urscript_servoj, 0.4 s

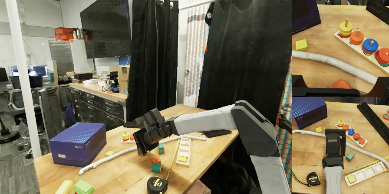R joints 7 110 86 -15 5 4, 518 51 20, 78 0 -62, 1 -100 0, 46. Camera 66 440 447, 71 -66 -25, -69 -73 -4
servoj([0.1231, 1.9176, 1.5074, -0.2651, 0.0929, 0.0698])
rq_move(96)

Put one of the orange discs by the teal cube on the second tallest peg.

servoj([0.1241, 1.9193, 1.4821, -0.2348, 0.1089, 0.0872])
